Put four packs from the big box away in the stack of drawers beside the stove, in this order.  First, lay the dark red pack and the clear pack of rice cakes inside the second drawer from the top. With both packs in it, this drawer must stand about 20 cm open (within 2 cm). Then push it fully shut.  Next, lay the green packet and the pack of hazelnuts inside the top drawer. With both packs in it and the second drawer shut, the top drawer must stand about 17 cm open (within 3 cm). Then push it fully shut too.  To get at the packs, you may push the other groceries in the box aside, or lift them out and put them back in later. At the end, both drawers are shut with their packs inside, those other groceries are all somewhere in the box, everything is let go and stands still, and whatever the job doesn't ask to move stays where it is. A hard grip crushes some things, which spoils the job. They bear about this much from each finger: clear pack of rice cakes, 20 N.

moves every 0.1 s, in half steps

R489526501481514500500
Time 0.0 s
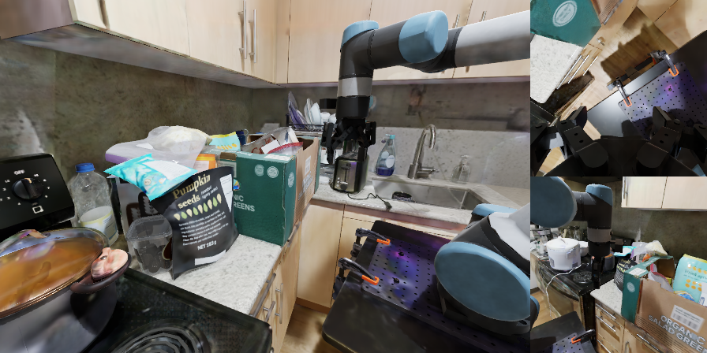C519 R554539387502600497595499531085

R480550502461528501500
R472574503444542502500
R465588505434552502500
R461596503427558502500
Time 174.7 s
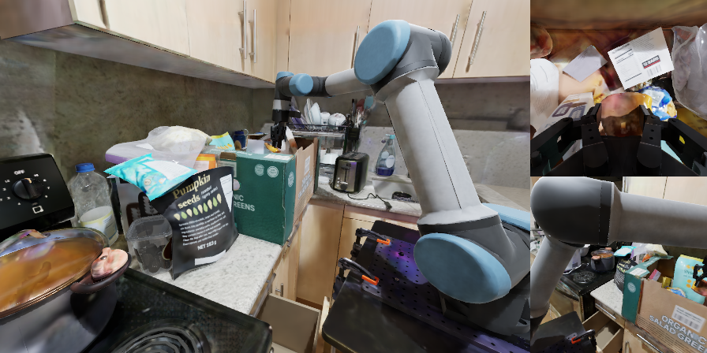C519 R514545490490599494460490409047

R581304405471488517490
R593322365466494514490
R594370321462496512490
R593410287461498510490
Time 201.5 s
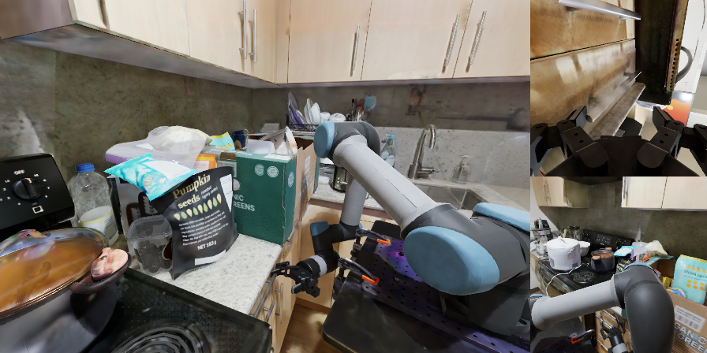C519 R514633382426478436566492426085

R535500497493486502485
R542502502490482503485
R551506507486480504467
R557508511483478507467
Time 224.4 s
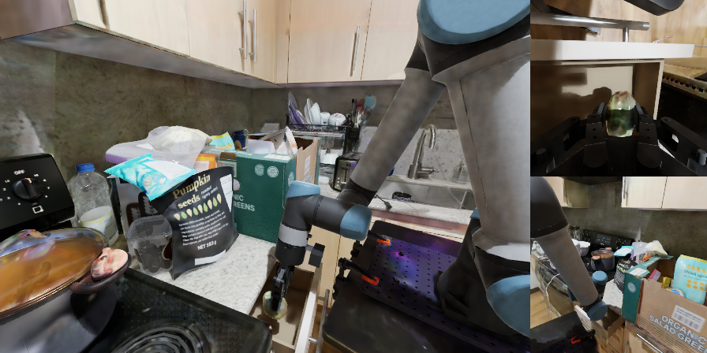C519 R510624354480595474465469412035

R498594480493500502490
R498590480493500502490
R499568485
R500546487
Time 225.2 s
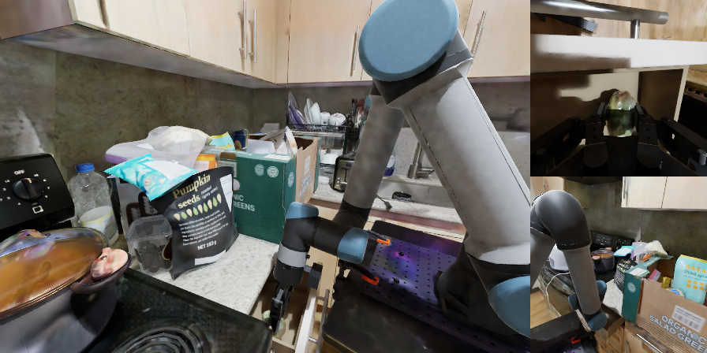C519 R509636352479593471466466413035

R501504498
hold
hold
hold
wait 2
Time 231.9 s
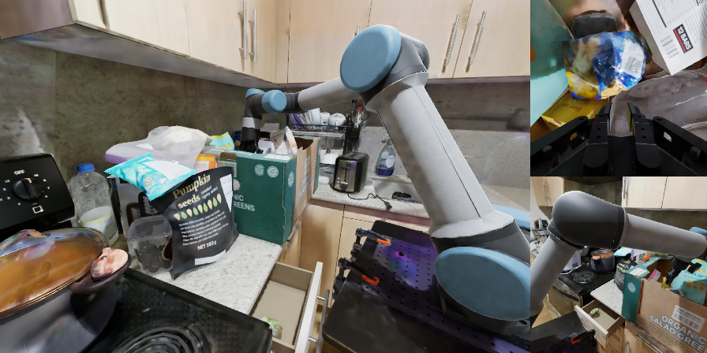C519 R480565460488597479584499446021

hold
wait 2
R502512494503486503500
R505528487506470506500
R507544481507458509493
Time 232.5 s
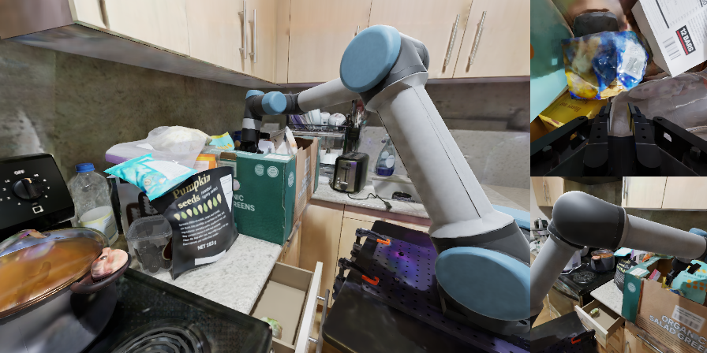C519 R481567460488597479587500450021

R508554475509448510493
R510558472511444510489
R510558470511442510489
R508542475509454510495
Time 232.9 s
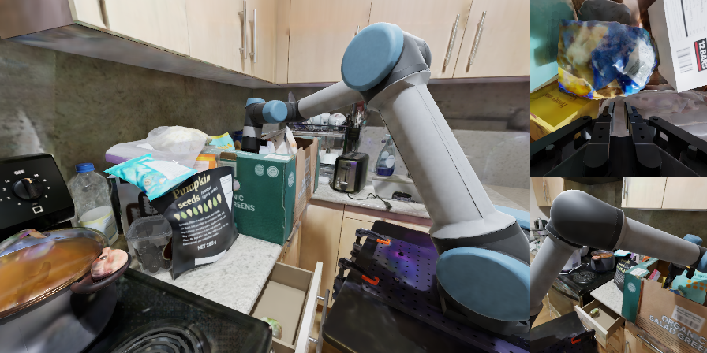C519 R481574457488597480596506471012

R506528483506468506500
R504512489505482504500
R502504494503490503500
R501498496
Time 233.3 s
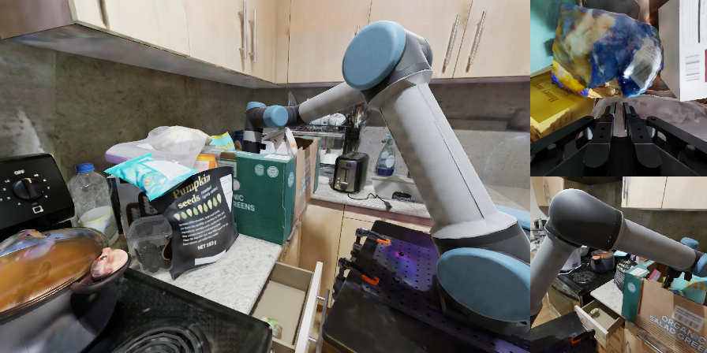C519 R482578455488597481598508481010

R503496499
R503494499
R501496498
hold
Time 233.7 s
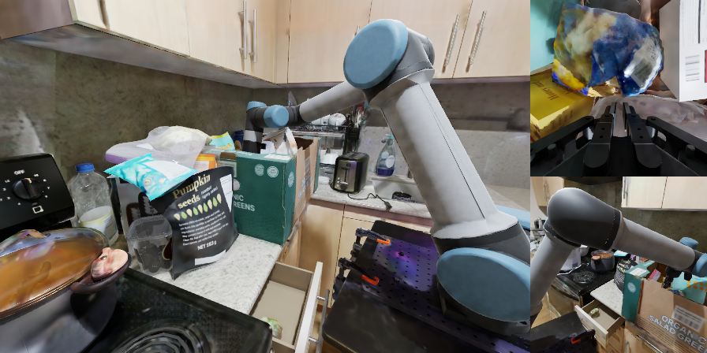C519 R482577455488597481598509482010

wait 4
R500502500499502497500
R500504500
R499506497
R499508497
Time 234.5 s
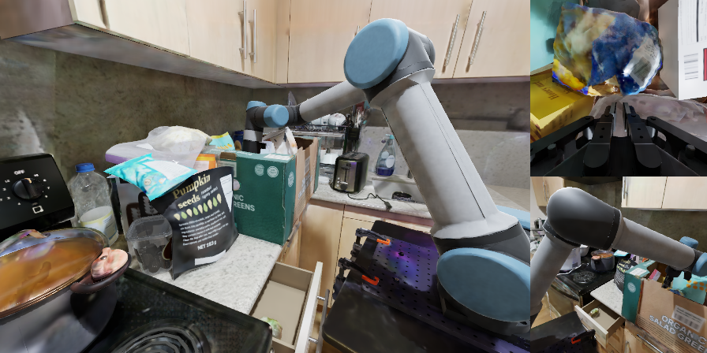C519 R482577455488597481598509481010

R499510497
R499512497500502500500
R499512497
R499514497
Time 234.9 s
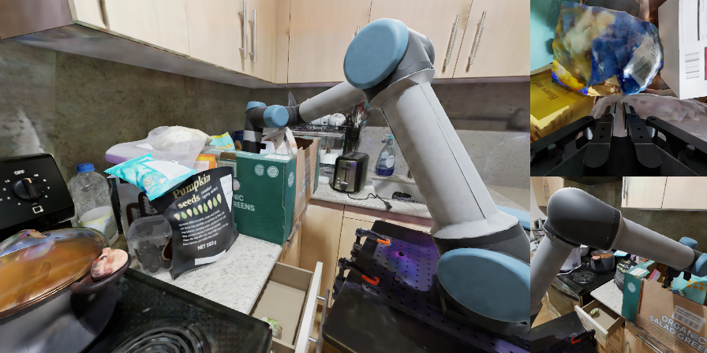C519 R482577455488598481598508481010

R499514496
R499514496
R499514496498502499500
R499514496
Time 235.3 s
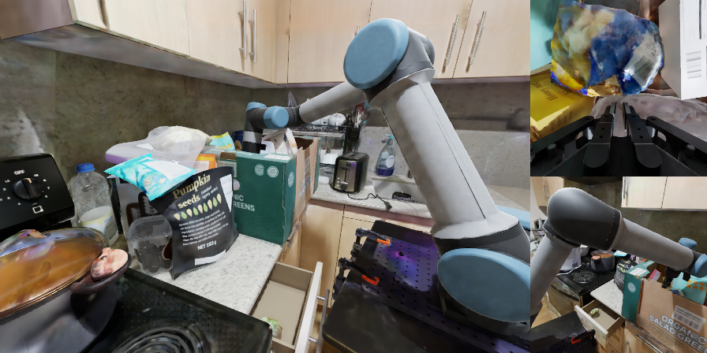C519 R482578454488598482598509480010

R499516496
R501516496
R501516496
R499516496498502499500
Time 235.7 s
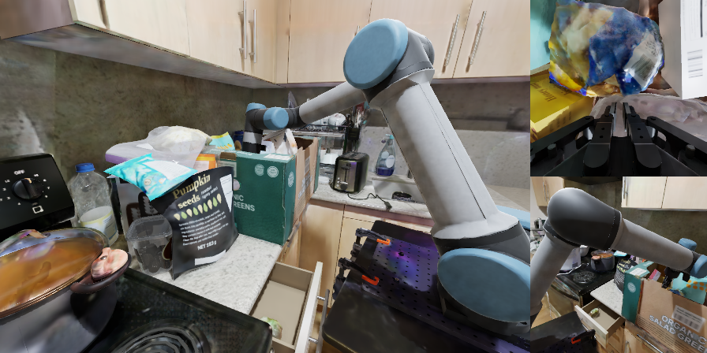C519 R482579454488597481598508480010

R499516496
R499518496
R500518494
R499516496
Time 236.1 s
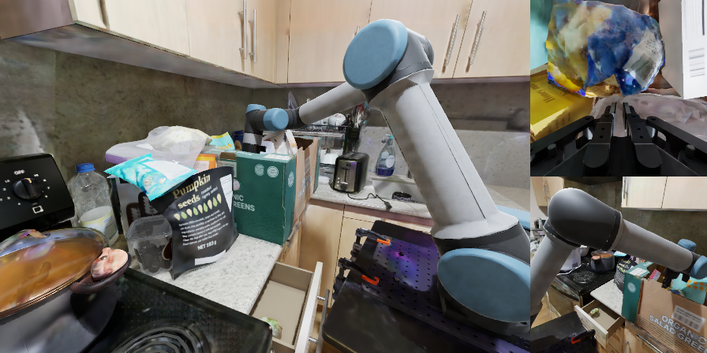C519 R482580454488597481597508479010

R501516496499502497500
R501516496
R501516498
R501516498
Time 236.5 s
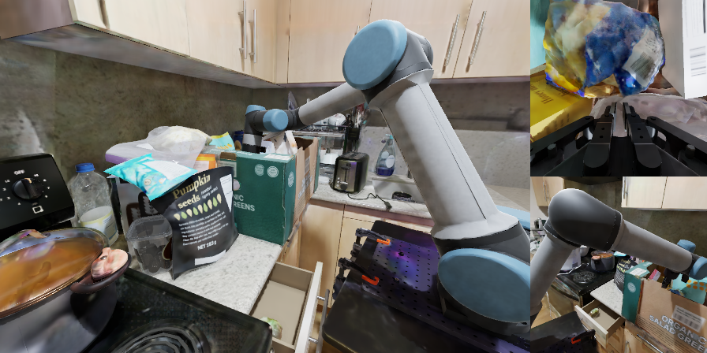C519 R481580453488597481597508478010

R501518498
R501518498
R501518498
R501518498
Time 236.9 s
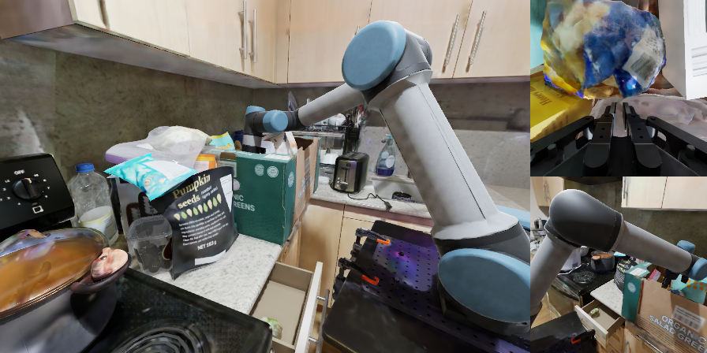C519 R481581453488597481597507478010

R501518498
R501518498501502498500
R501518498
R503518499
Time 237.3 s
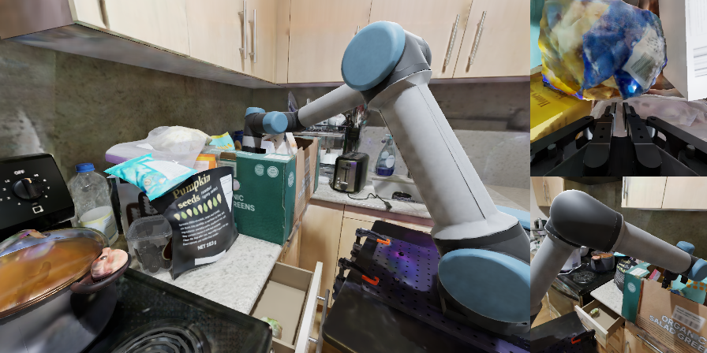C519 R481582453488598481597507477010

R503518499
R503518499
R501518498
R501518496
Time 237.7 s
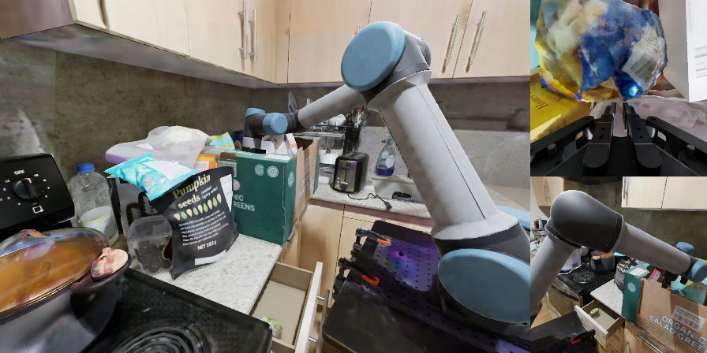C519 R481583453488598482597507477010

R501518496
R501516498
R503516499
R503516499
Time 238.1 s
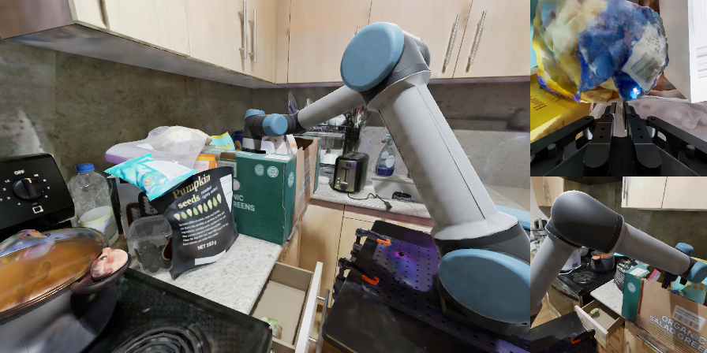C519 R481584453488598482597507477010

R503516499500502500500
R503518499
R503518499
R503518499
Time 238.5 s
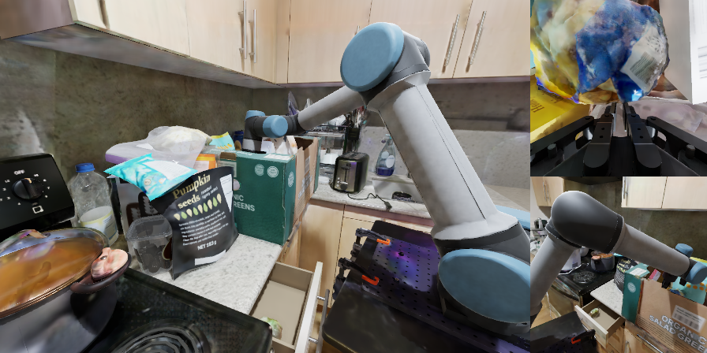C519 R481585453488598482597507476010

R503518499
R501518498
R501518498499500497500
R501516498
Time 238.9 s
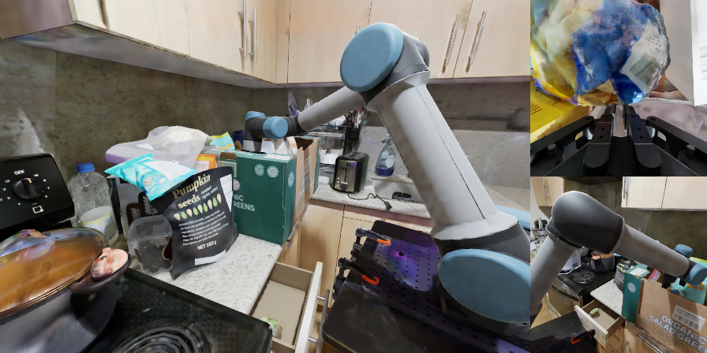C519 R481586453488598482597507476010

R501516498
R502516501
R502516501501502498500
R500516500
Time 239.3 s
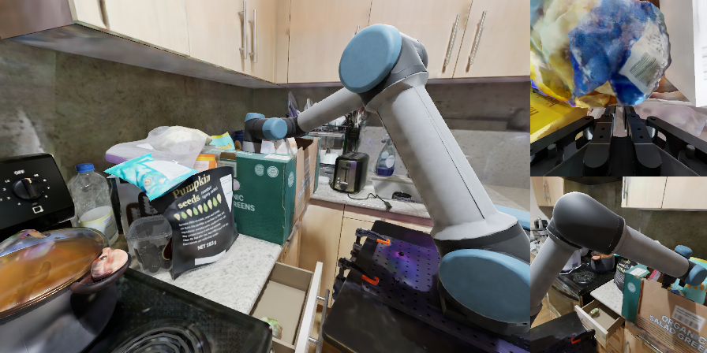C519 R481587453489598482597507475010

R500516500
R500516500
R501516498
R503516499
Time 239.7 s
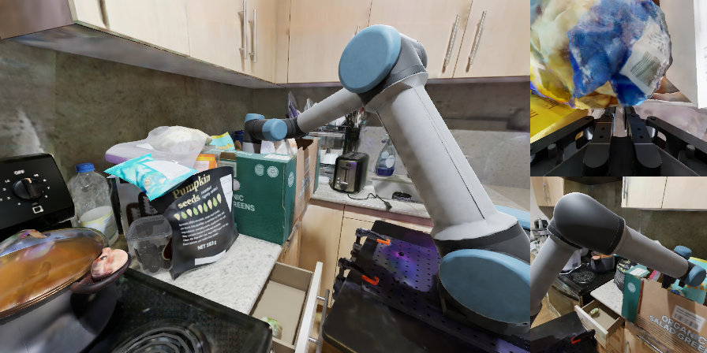C519 R481588453489598483597507475010

R503514499
R503512499
R503512499
R503510499
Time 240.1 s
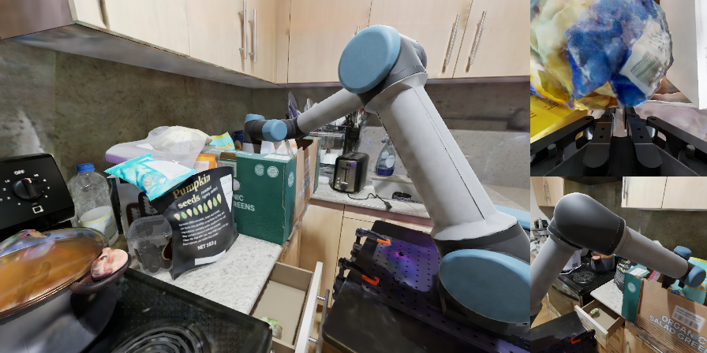C519 R481589453489598483597507475010

R503510499
R502506501
R500504500
hold
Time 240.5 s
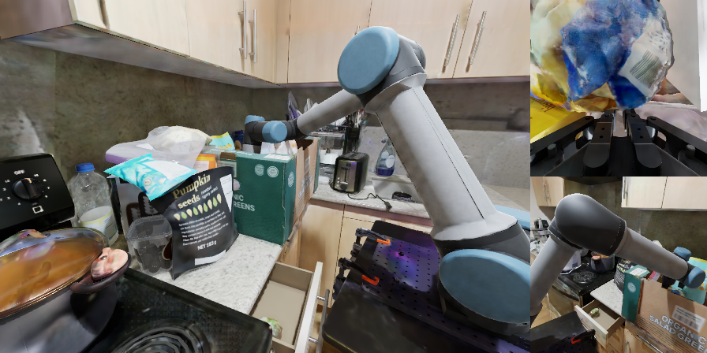C519 R481590453489598482597506475010

hold
hold
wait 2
R507500517503508497500
R514502534506516494500
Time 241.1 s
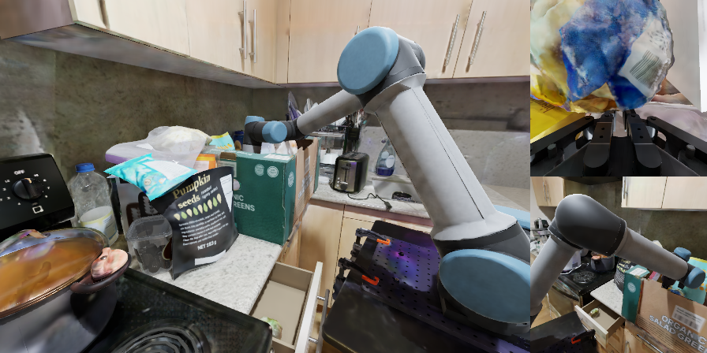C519 R482590453490598483596506474010

R521504550510524491505
R525506562513530487505
R527506569515532486508
R528508571515534486508
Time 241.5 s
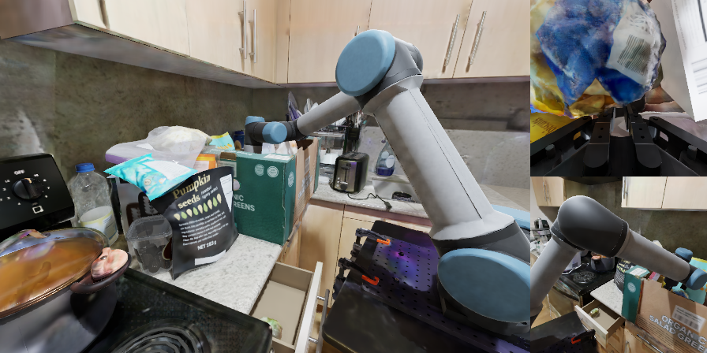C519 R484591459493599488593502464015

R504504563513534487506
R480500552510532491505
R457496540506530494500
R439494530504528495500
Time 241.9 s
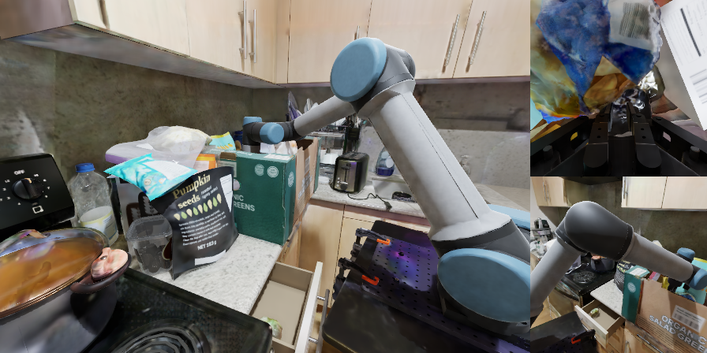C519 R483592465496600493588500452020

R456498536506520496500
R476502545506514496500
R500506555508508494500
R515508562508504494500
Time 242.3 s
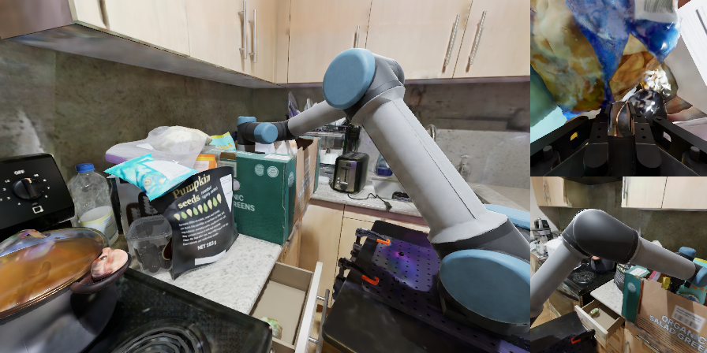C519 R479592470498600496584500446020

R525510568509502493500
R530510572511502493500
R534510573511500493500
R536510574511500493500
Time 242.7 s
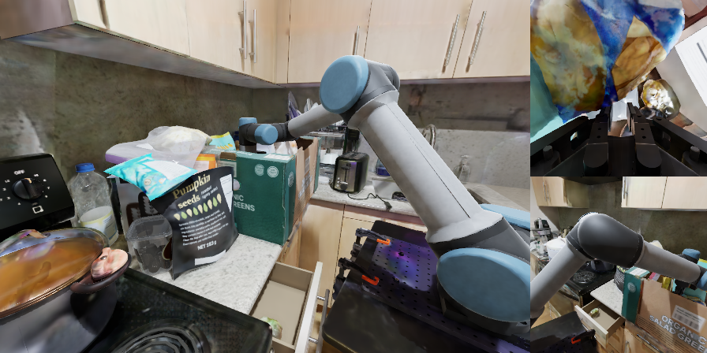C519 R482593478501600500584499446020

R528508558508500496500
R520504541505500498500
R512502527
R509500518
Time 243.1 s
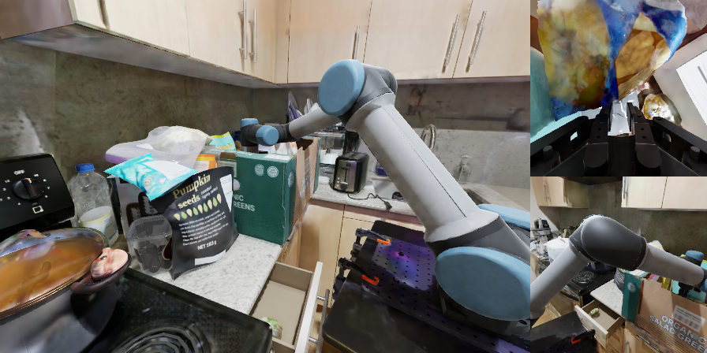C519 R484594482502600502585499447020

R507498515
R506498513
R506496513
R505496510
R510496514
R515498518
R520498522
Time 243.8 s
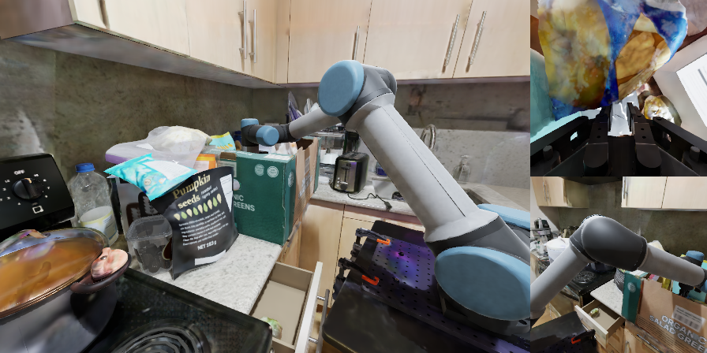C519 R485595483502600502585499447020

R521498524
R520498522
R516498516
R513498513
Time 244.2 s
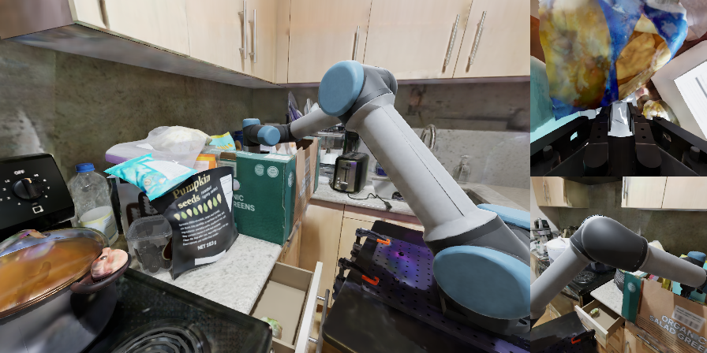C519 R486595484502600502585499447020

R511498510
R509498510
R509496510
R507496509
R507496509
R503472497
R500450483
R500430470503506499500
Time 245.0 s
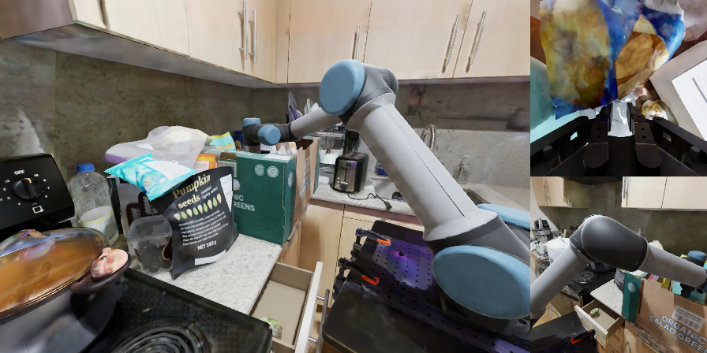C519 R487593484502600502585499447020

R497416459503510497500
R502424456503532486519
R507436456503556473519
R515450457502576463534
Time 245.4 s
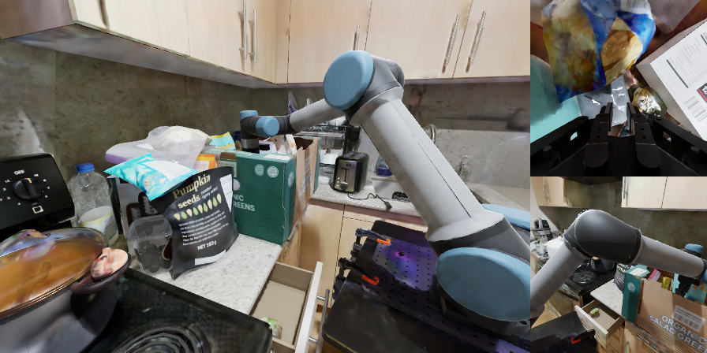C519 R487585479508600502578495437026

R519458458502588456534
R523466459503594454538
R523472457502598452530
R525474458502600450535
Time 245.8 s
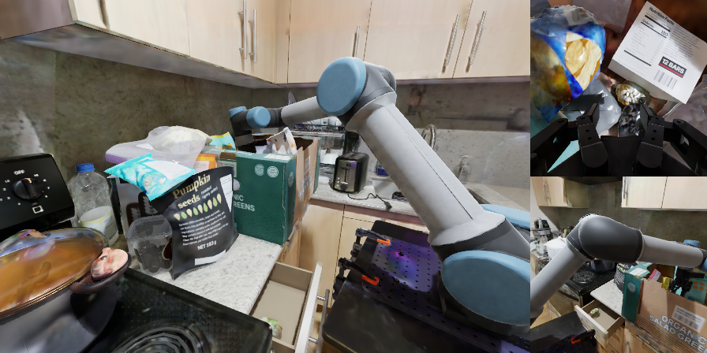C519 R489581474526596496546483413060

R525476458502600450531
R518482466503576461520
R512486477503552473516
R506492487501528485500
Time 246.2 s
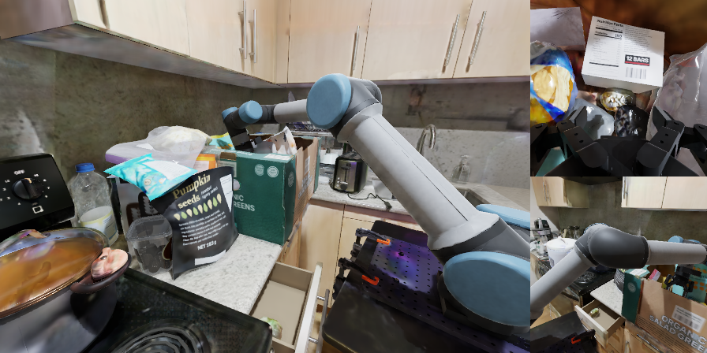C519 R492579470539591485511479403085

R503496492501514492500
R501498496501506496500
hold
hold
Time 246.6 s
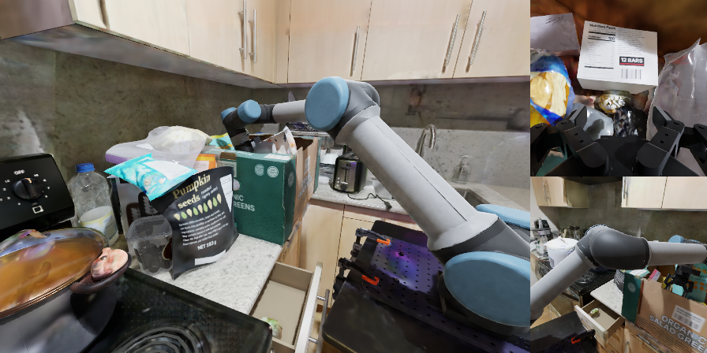C519 R492579469541590484506479402085

hold
hold
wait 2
R505522498
R510544495
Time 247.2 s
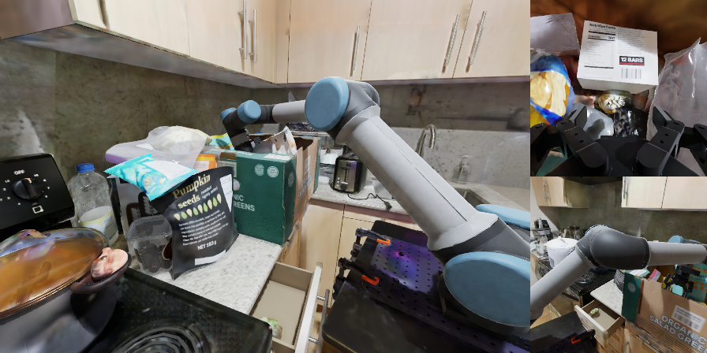C519 R492580469541590484507480402085

R515564493499498502500
R520576490
R523582489
R525584490
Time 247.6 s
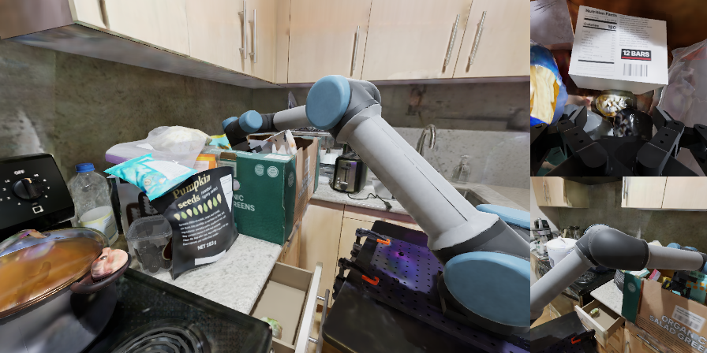C519 R494589468541590484508479402085

R524578491499500502500
R523572493
R520566496
R520562496
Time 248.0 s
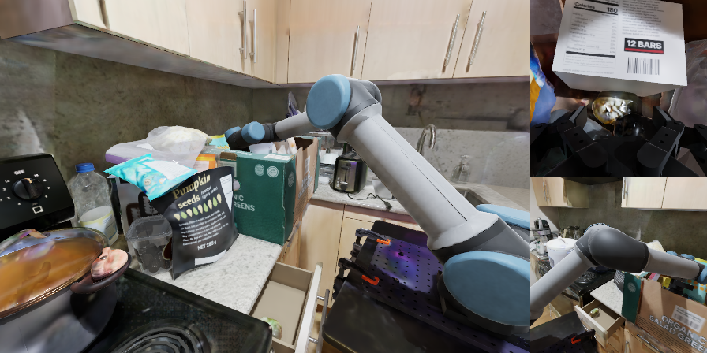C519 R496599466540590484508479403085

R518558498
R518556498
R515550499
R515546499
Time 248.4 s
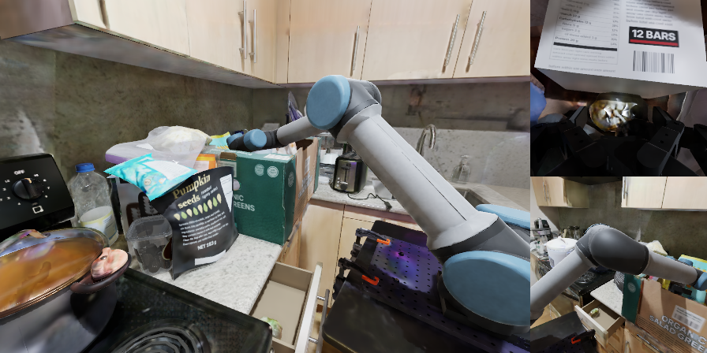C519 R497605466540590484508479402085

R513542498
R513540500
R511530499
R510522501
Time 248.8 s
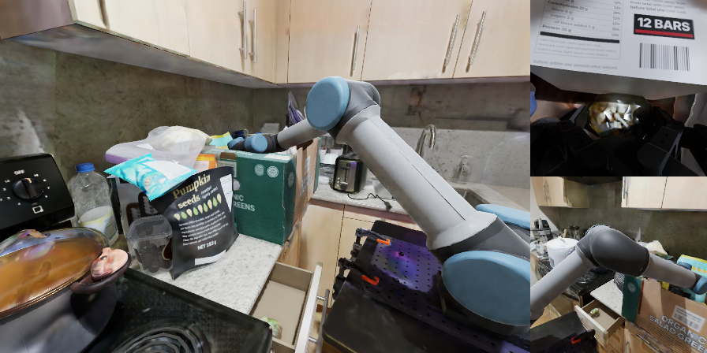C519 R498609465540590484508479402085

R508514501
R508510503
R508508503
R506506502
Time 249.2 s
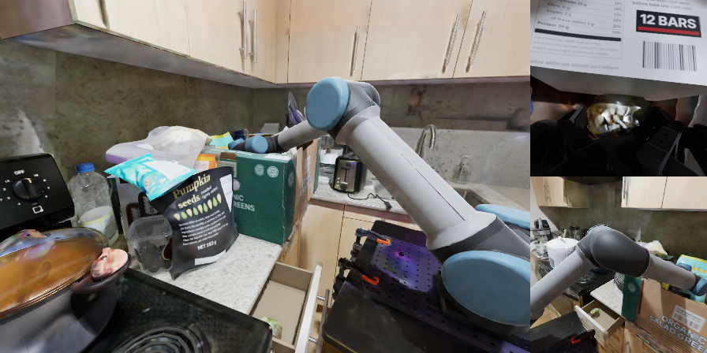C519 R499610466540590484508479402085

R504504501
hold
hold
hold
hold
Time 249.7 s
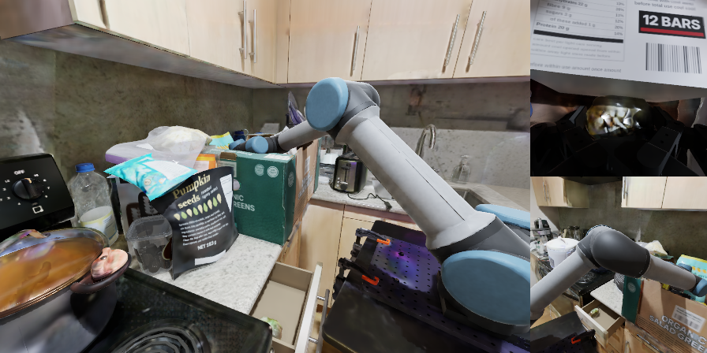C519 R499610466540590484508479403085

R500498500500500500460
R500498500500500500460
R500498500500500500460
hold
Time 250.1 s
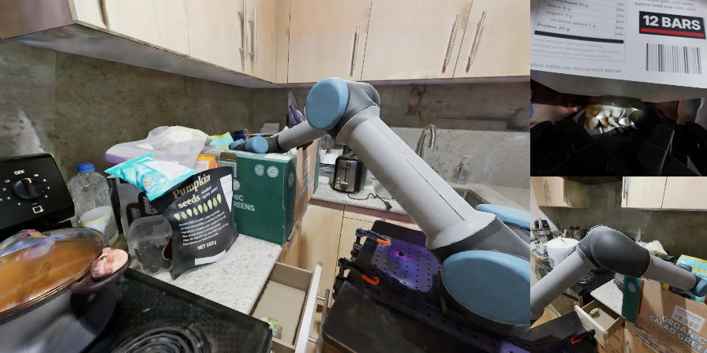C519 R499610466540590484508479402069

R498500499500500500460
R498494499498500499461
R498496499498500499461
R498496499498500499462
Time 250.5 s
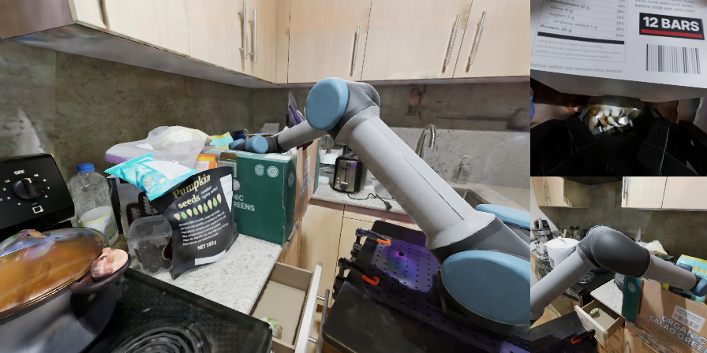C519 R499610466540590484508479403063

hold
hold
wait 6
R497488501
R492476504
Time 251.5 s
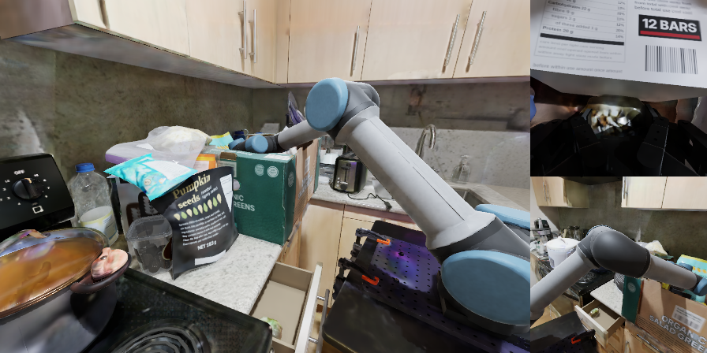C519 R499609466540590483508479403061

R490464505
R487454506
R482430509
R478408509
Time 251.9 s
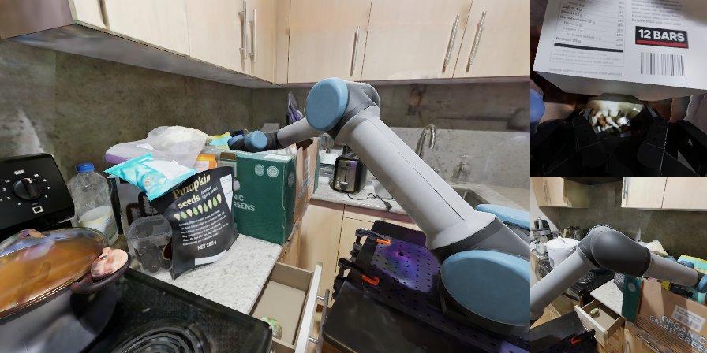C519 R498605467541590483507478403061

R473384510
R469364510
R464352511
R464346511
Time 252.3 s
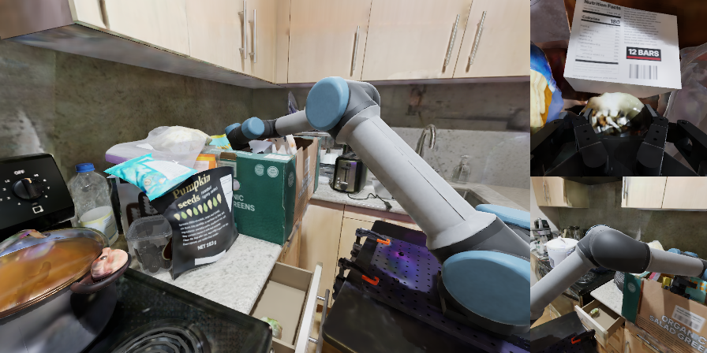C519 R496592468541589482507477403061

R470376507
R478412503
R485446499
R490470499
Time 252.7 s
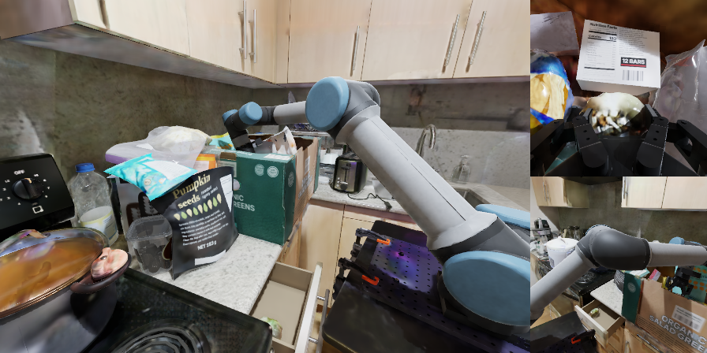C519 R493580469541590483507478403060

R492482497
R492488497
R494492498
R494494498
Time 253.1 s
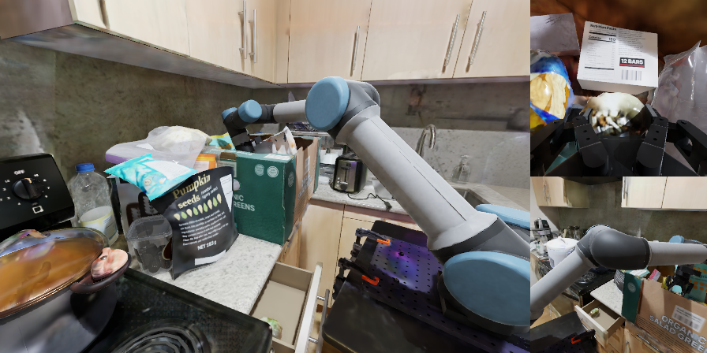C519 R493579469540590483507478403060

R496498499
hold
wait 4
R507470505501512511490
R512442508501524522490
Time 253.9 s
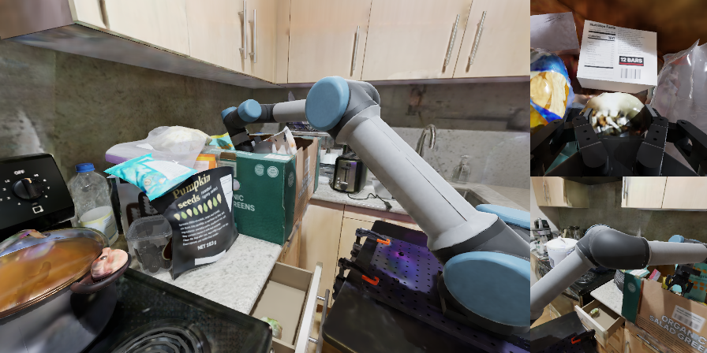C519 R492578469539590483507479403060

R517412512502536530490
R520392515504546537490
R524382517503550539490
R524376517503552541490
